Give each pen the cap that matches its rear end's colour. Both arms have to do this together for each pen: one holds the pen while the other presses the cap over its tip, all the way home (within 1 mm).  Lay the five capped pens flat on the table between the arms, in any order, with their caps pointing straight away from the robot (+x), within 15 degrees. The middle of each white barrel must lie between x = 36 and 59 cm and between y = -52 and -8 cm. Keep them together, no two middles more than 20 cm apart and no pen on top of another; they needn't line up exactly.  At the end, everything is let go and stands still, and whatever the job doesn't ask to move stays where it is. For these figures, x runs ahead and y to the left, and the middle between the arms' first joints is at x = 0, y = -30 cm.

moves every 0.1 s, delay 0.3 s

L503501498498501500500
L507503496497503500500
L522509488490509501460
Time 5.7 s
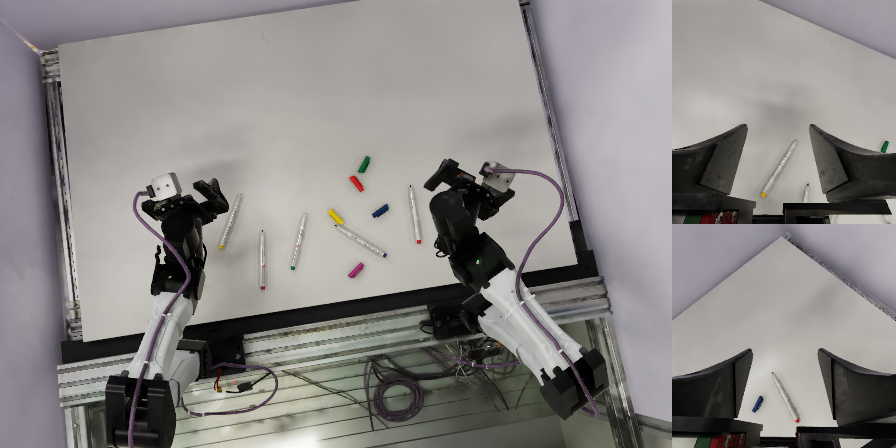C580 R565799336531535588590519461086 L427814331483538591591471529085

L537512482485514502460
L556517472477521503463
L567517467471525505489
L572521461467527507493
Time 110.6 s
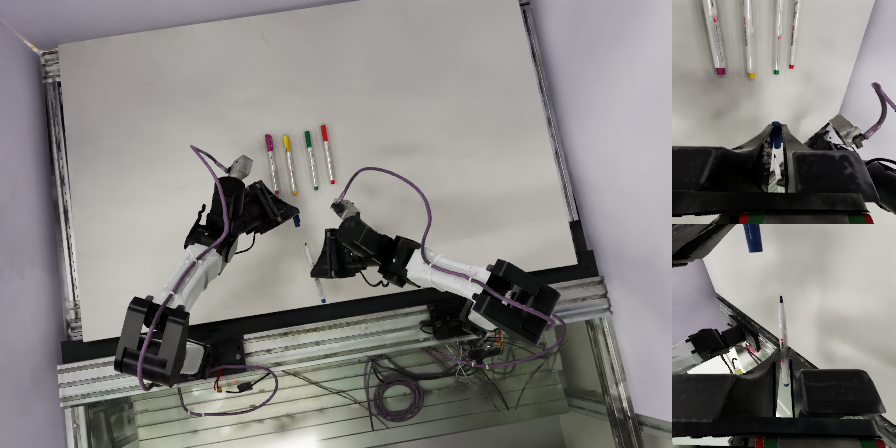C580 R488833288427568507568571517009 L478831322558564551564426519013

R486488517506504505492
R488488515506503505492
R491491511504502504492
R496496506502501502492
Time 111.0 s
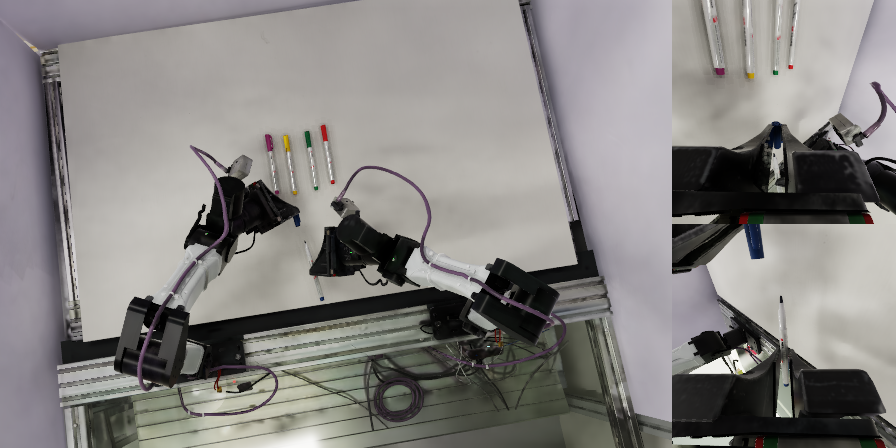C580 R487832291426567510567572516009 L478830322558563551564426519013

R499500502
hold
R501502498
R501502498
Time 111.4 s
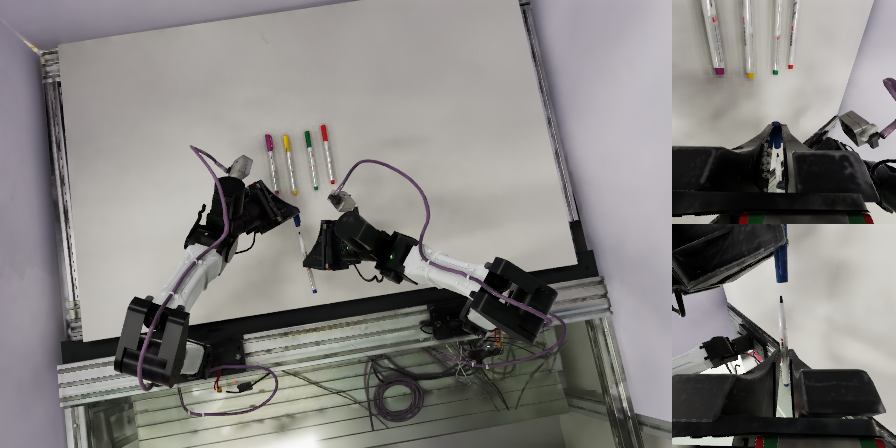C580 R484830294424563514565574518009 L478830322559563551564426519013

R501501498
R501501498
R501501498
R501501498
R501501498
R501501498
R501501499 L501500500
R502502500 L502500499500501500490
R503502503500501499492 L503500498
R503503505 L505500497500502500490
R504503507500502499492 L506501497
R504502508500503499492 L506500496500503500490
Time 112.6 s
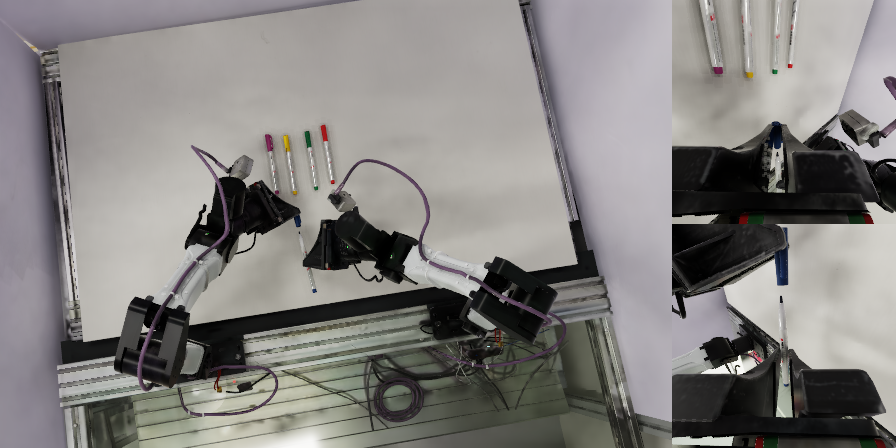C580 R484830294424563514565574518009 L478830322559563550564426519013

R504502506 L504500498
R502502504 L502501498
R502502503 L502501499
R502501502 L502501499
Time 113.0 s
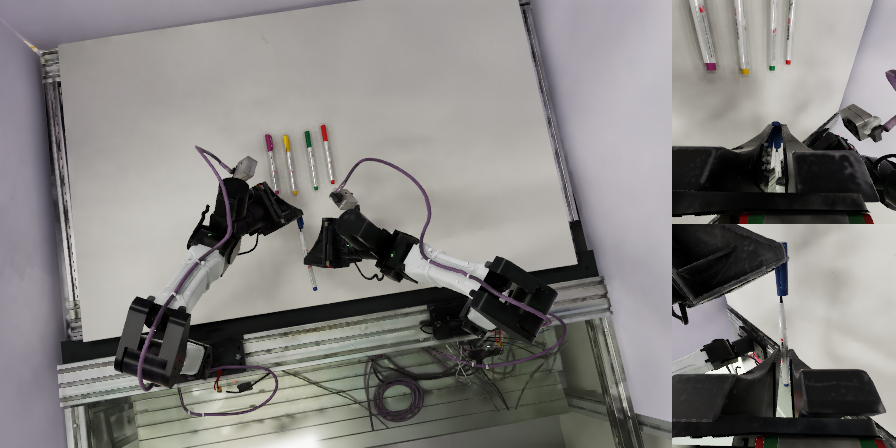C580 R485830295424564515565574516009 L480830321560563549564426518013

R502502502 L502500499
R502502502 L502501499
R502502502 L502500499
R501501502 L502500499
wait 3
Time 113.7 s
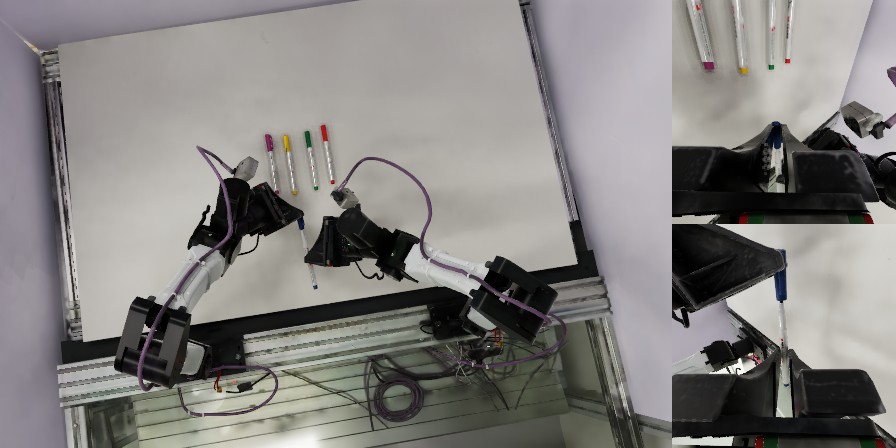C580 R485830296425564516566574516009 L480830321560563549565426517013

hold
hold
R501501501 L500500500
R502501502 L502500499
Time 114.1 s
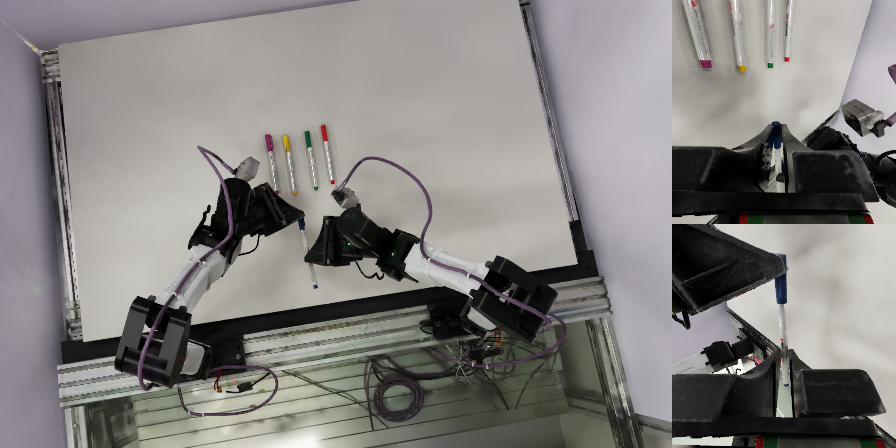C580 R485830296425564516566574516009 L481831320561563548564425517013

R503501507500502500492 L506500496500502500490
R505501511500503500492 L510500494501503500490
R505501511500503500492 L510500493500503500490
R504500510500503500492 L509500494500503501490
R500493523506507502492 L509508479493506500490
R496486537512511504492 L509516463487510500490
R492477556518518507492 L513525442478516499490
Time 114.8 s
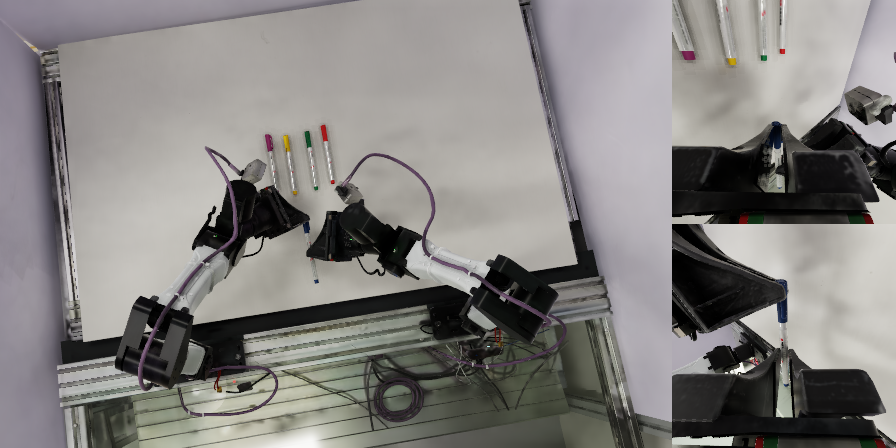C580 R487830300425564519566574513009 L484830318563563545565425514013

R488469575525524509492 L518534421470521498490
R488466577526524510492 L517532420470521497490
R487461578527525511492 L517527420471521496490
R487454577528524513492 L516520421472520495490
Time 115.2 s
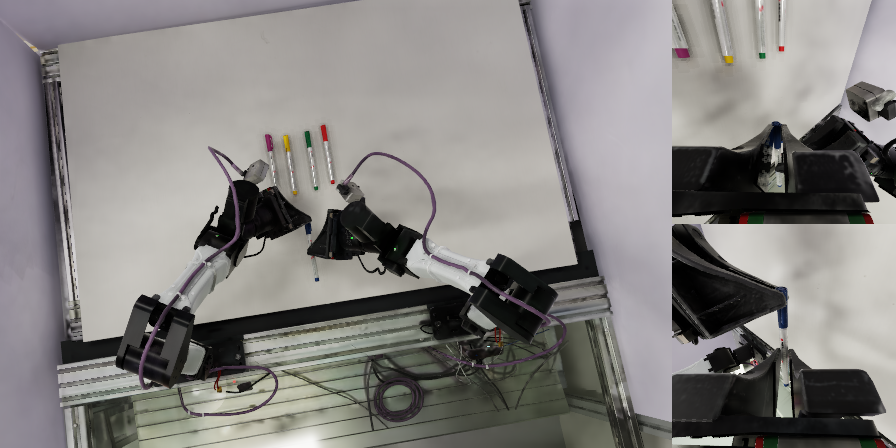C580 R487832300426565519567573512009 L485832318563564544566426515013

R487452577528524513492 L515518421472520495490
R490461557521517511492 L510509442480514496490
R493470537514511508492 L506500463488509497490
R497478517508505505492 L501492484497503498490
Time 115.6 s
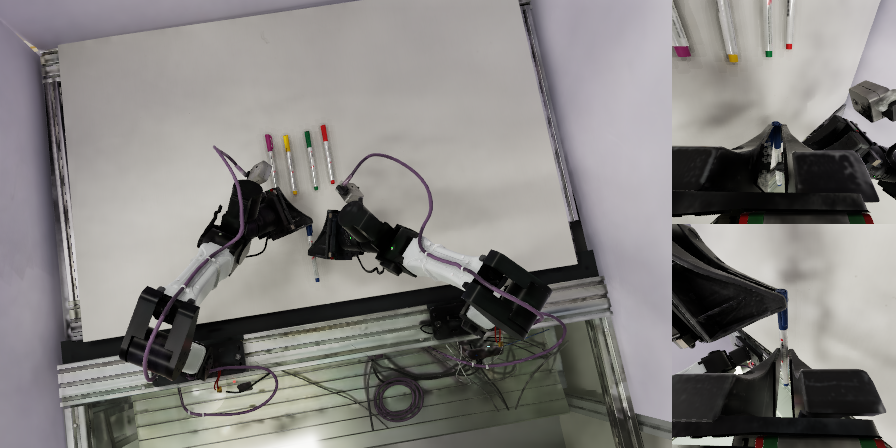C580 R487834300428566518569572511009 L485835317562565543567427515013

R500487498501499503492 L497483504504498498490
R500488499501499503492 L498485502504498498490
R500491500 L498489501
R501492500 L498492500
R501493500 L498492500
R501493500 L498492500
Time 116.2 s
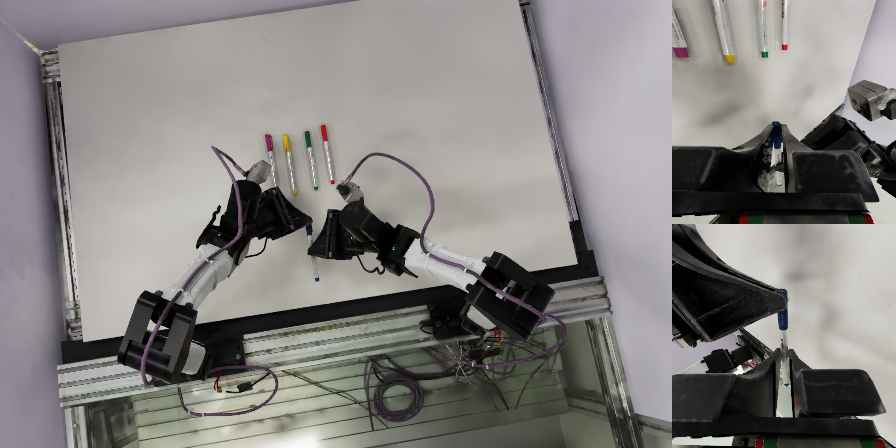C580 R487832300427565519568573512009 L485833318563564544566426514013

R501493501 L498492500
R501495500 L498494500
L498498499
L499502498
R500503498 L499503498
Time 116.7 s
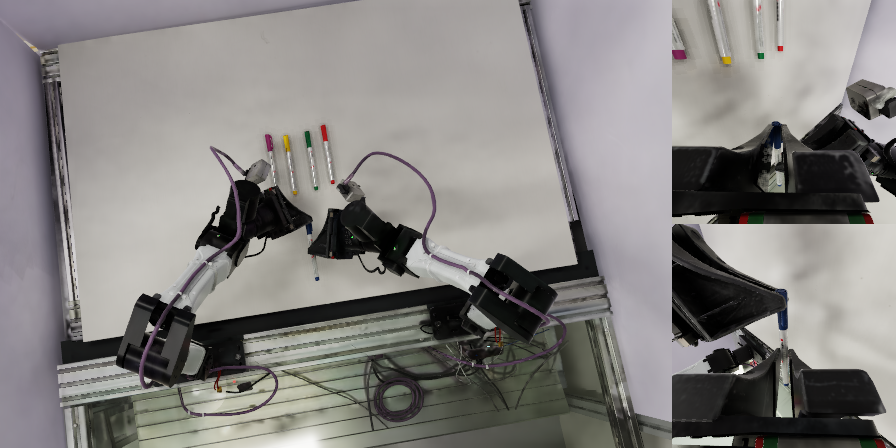C580 R487830301426564520566574513009 L485830318563563546565425512013

R500503499 L499503498
R500503499 L499503499
R500503500 L499503499
R500502500 L499503499
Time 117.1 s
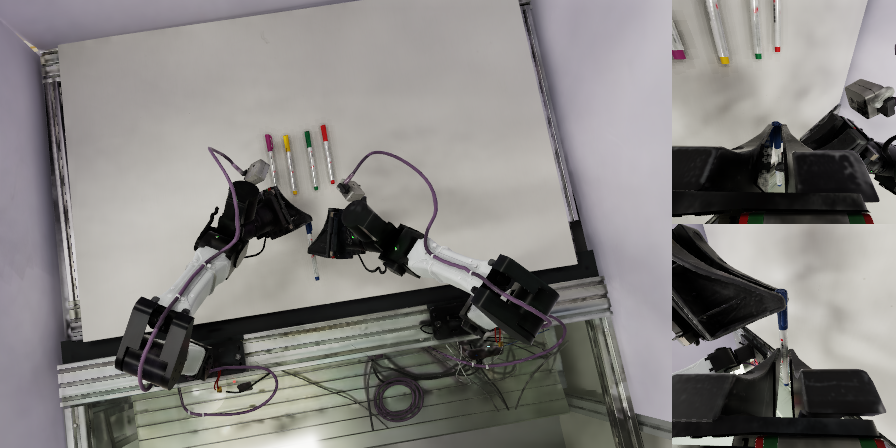C580 R487830300425564520566574513009 L485830318563562546565425513013

R500502500 L499503499
R500502500 L499503500
L499502500
L499502500499500501515
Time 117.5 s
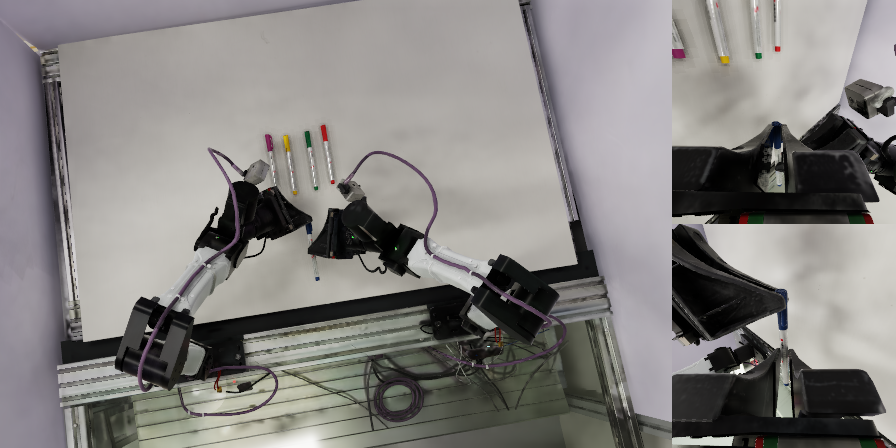C580 R487830300425564519566574513009 L485830318563562546564425513013

L499502500499500501515
L499502500499500501514
hold
hold
hold
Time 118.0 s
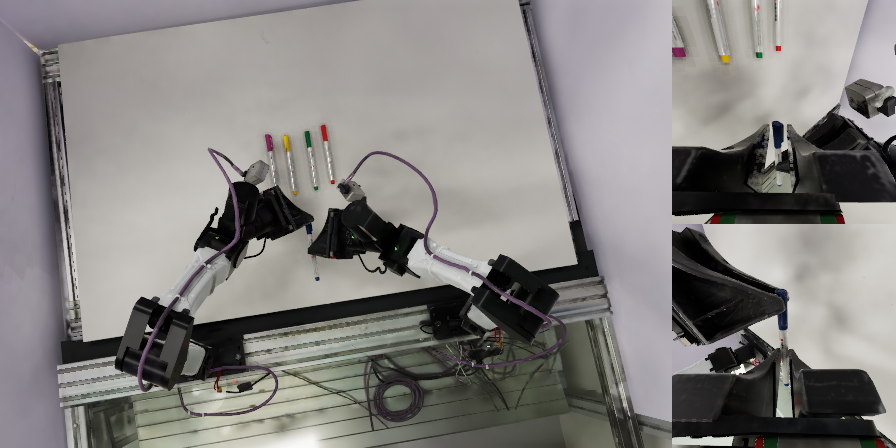C580 R487830300425564519566574513009 L485830317563563546565425513027

hold
L498499501
L496497500
R500500502 L485490494
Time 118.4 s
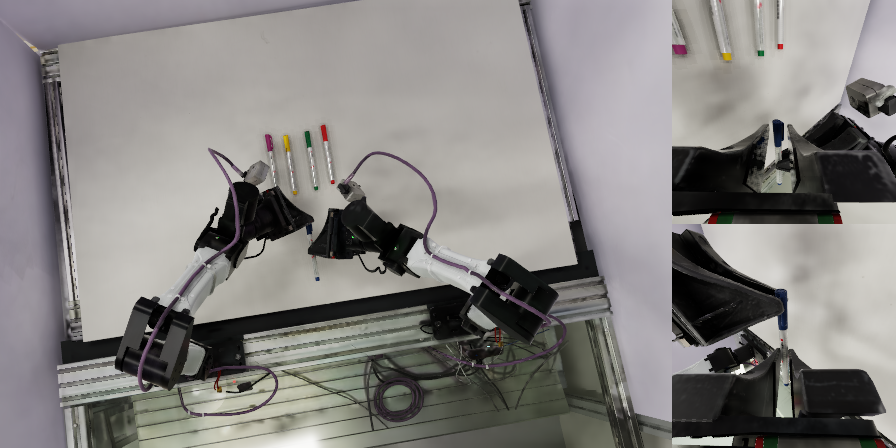C580 R487830300426564519567574512009 L485831317563563545565425514027

R501500504501500499492 L475483488
R505502517502500493492 L468477485500501503500
R509503530504501488492 L467477482499503506500
R515504552506501480492 L468484482495506515540
R520505567509500474492 L466488486491507522540
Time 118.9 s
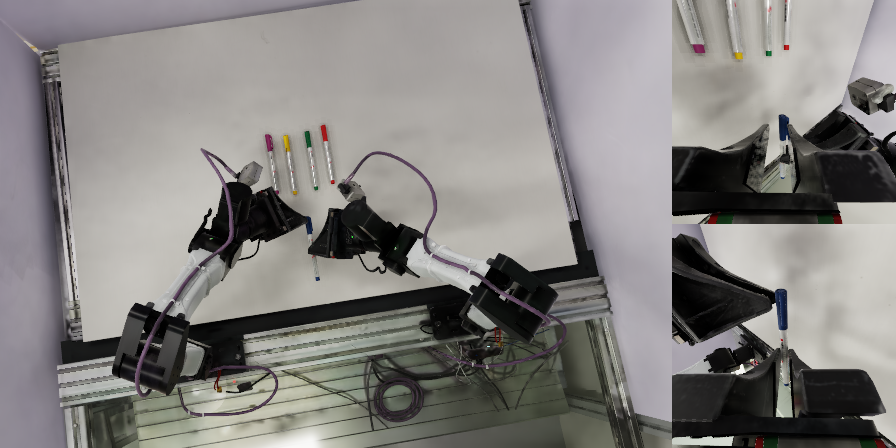C580 R488831301426565519567573512009 L478828316561564547566426515027

R527509577510499467492 L459486491488507531540
R534514578510498462492 L450489491486506539519
R539517575509498459492 L443496487483504544514
R542517572508497458492 L438502482480503546505
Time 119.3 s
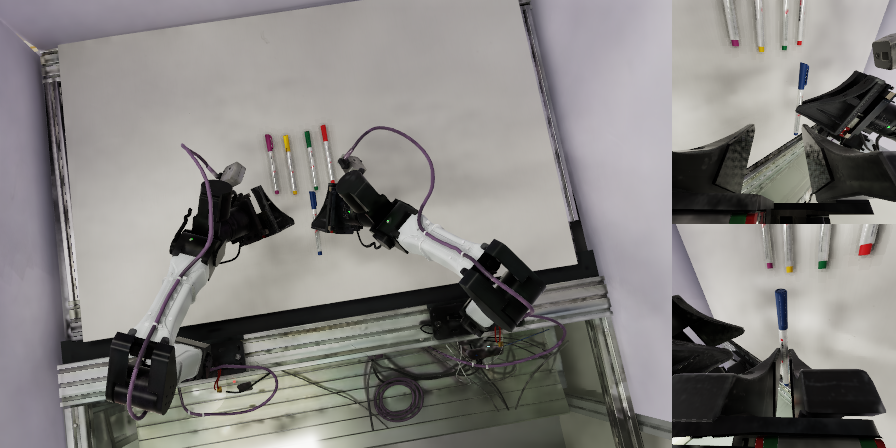C580 R490831322440575527580559512009 L469821314551575542577438515070

R542514564507497461492 L442503479480502542500
R541511557506497463492 L447500481482501538500
R536509538503497470492 L461499483487501528500
R529506523501498477492 L473497485491501519500
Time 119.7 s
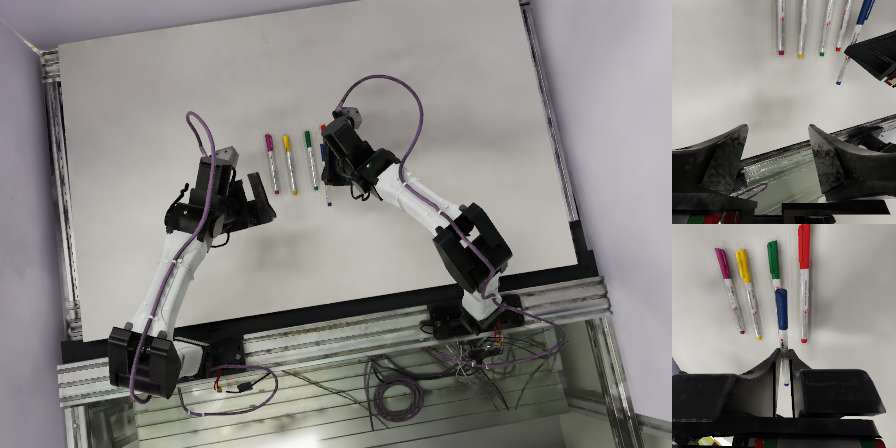C580 R496836348467588536595529515009 L454819315520593530595474518083

R523511506498498483492 L485497489494501512500
R518515498496498486492 L492496493497501507500
R514517496496498489492 L496496498498501505500
R511517496496498491492 L498496498499501503500
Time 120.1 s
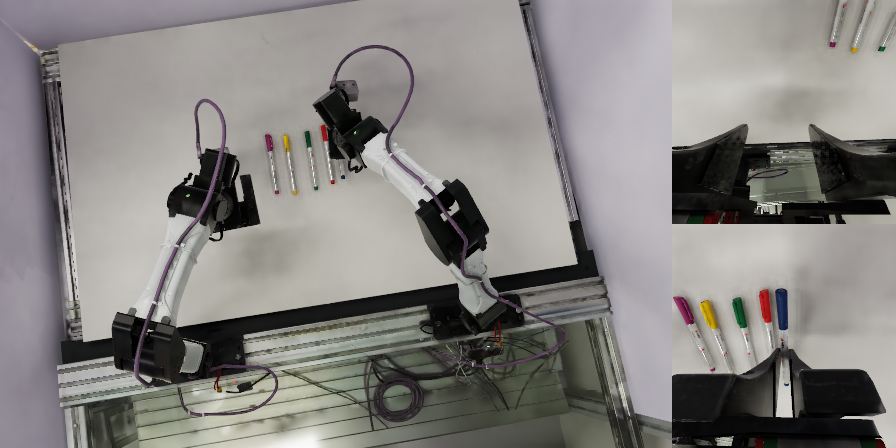C580 R503840359486592538598508517009 L445819311500598520598496520083

R509510498498499493492 L498496499
R507503499499499495492 L499497499
R507503499499499495492
R507502499499499495492
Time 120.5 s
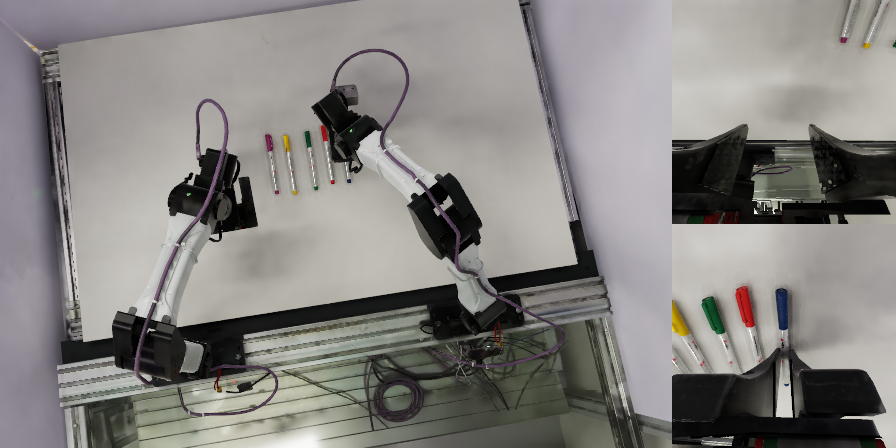C580 R505846358491594534598503517009 L444819311497598519598499519083

R507502499499499495521
R507502499499499495521
R506492501501499496519
R505482501503499498500
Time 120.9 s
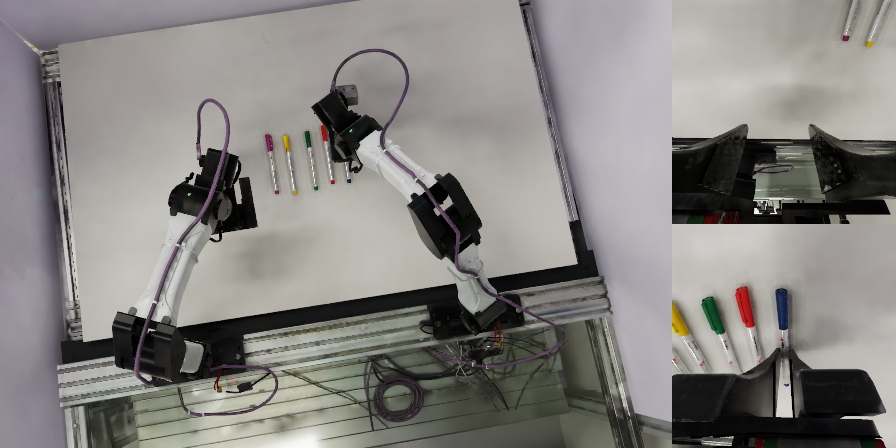C580 R505846358491594534598503517010 L444818310496598518598501519083

R502468503505499501500
R498455506508499504500
R502452502507500504500
R506450499507500505500
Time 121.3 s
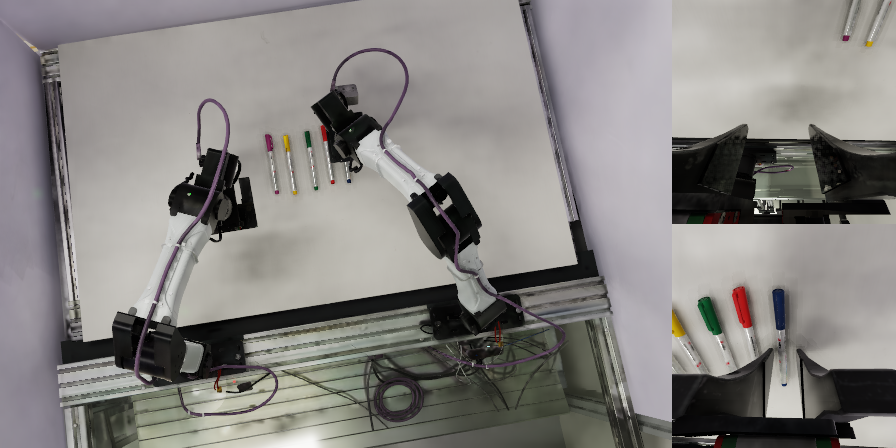C580 R506846358493594534598500518029 L444818310496598518598501519083

R521450486502500503540
R536454472497500500540
R553457455491500497540
R561458444487499496518
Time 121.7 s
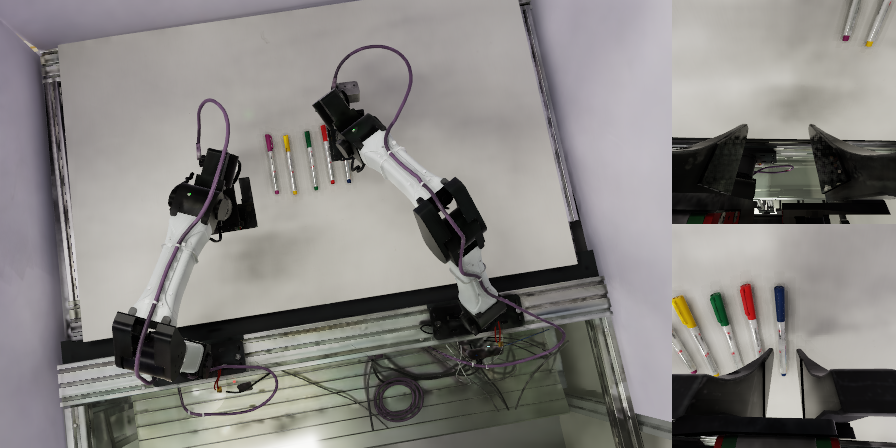C580 R506839358491593537598502518035 L444818310496598518598501519083

R559460442486498496513
R555463443486498496500
R541472453488497497500
R530481460489497498500
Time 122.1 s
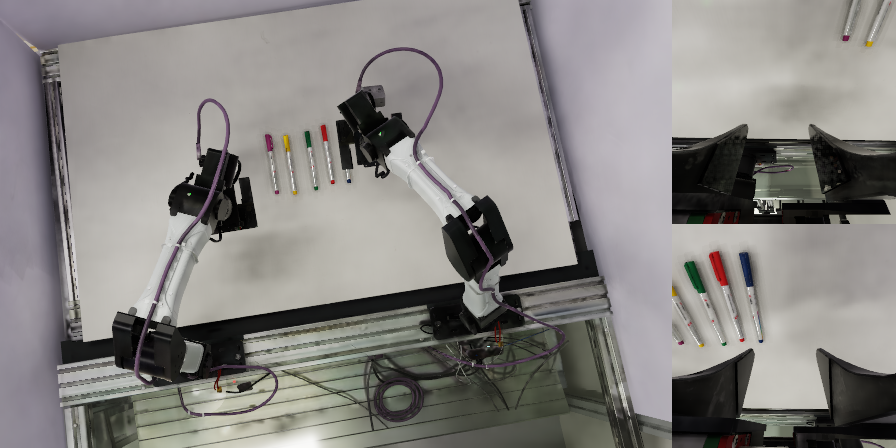C580 R523826347496595530599499516085 L444818310496598518598501519083

R517489471492497500500
R509494479494498501500
R505494484496498501500
R502493488498499502500
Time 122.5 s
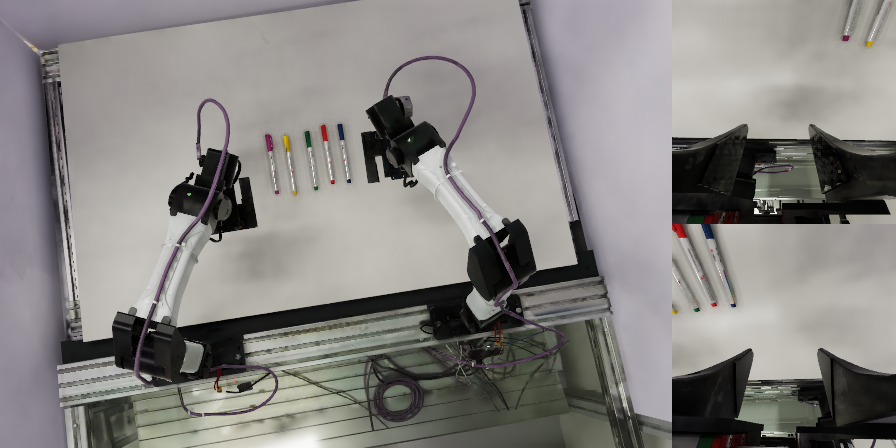C580 R534820338499598522598497517085 L444818310496598518598501519083

R502493489
R501492490
R501493491
R501494494
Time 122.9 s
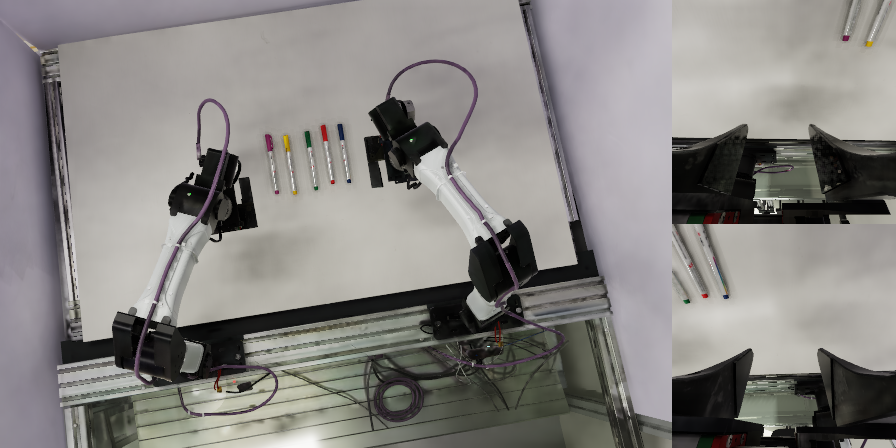C580 R534820336500598520598497518085 L444818310496598518598501519083

R501499497
R500502499
R500503500
hold
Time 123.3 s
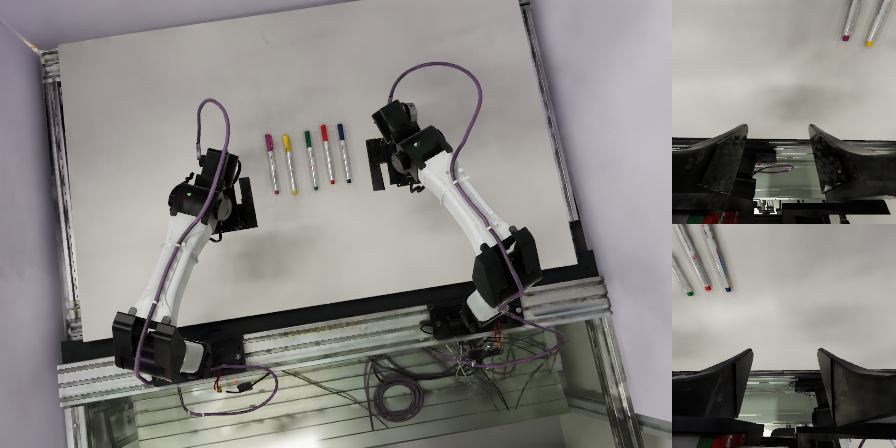C580 R535818334498598520598499518085 L444818310496598518598501519083

hold
hold
hold
hold
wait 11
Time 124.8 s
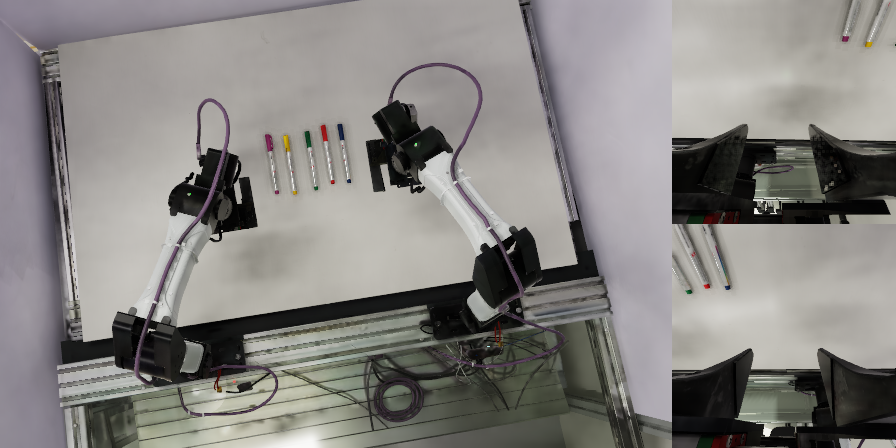C580 R535818334498598519598499518085 L444818310496598518598501519083

hold
hold
hold
hold
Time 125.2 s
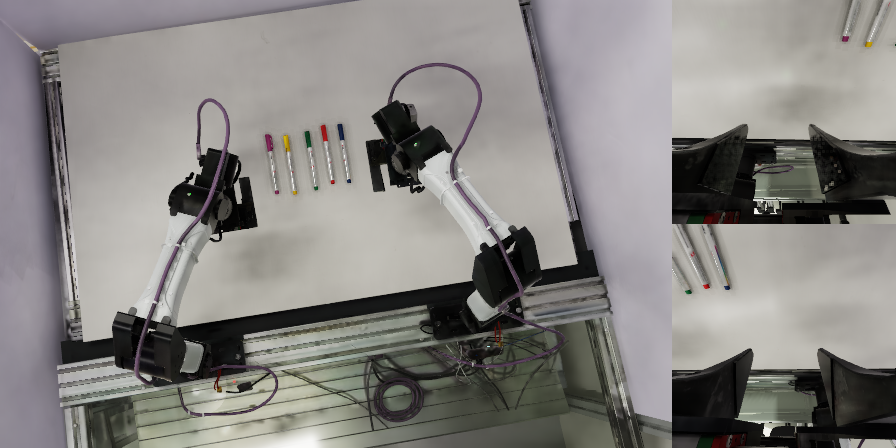C580 R535818334498598519598499518085 L444818310496598518598501519083

done
